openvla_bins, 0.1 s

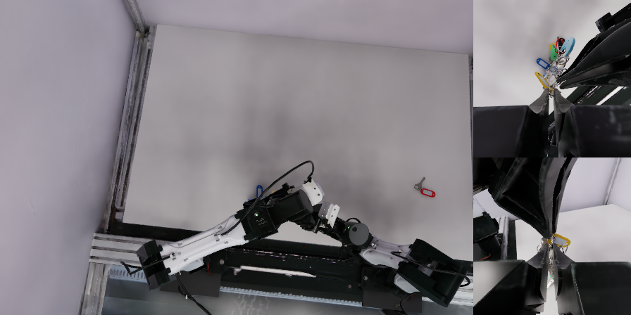R 134 133 1176, -89 -44 -13, 41 -89 22, 1. L 110 120 1156, 35 -21 92, 52 85 -1, 3. Camera 1369, 0 -23 -97

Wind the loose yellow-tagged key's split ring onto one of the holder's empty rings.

128 128 128 128 128 128 0 128 128 128 129 129 128 0
